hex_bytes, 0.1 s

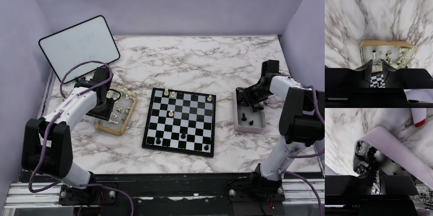R 341 930 547, -13 94 31, 40 34 -85, 17. L -213 880 458, -21 95 22, 22 -18 96, 32. Camera 953, 1 88 48, 100 -1 0

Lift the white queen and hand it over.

8057E77978348327F4FFF80880181E80B8047FE923
